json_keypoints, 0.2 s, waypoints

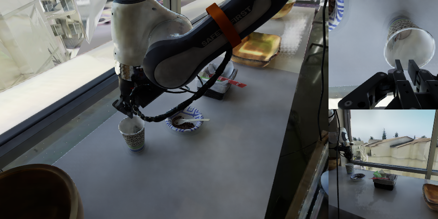R 596 332 158, 23 1 -97, -8 100 0, 16. Camera 191 581 563, 54 -53 -65, -72 -69 -5
{"arm": {"points": [568.6, 330.3, 275.2, 597.5, 313.8, 158.5, 594.7, 349.9, 158.3]}}

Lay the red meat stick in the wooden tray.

{"arm": {"points": [550.6, 278.9, 283.4, 570.9, 259.9, 164.9, 569.9, 301.5, 165.3]}}
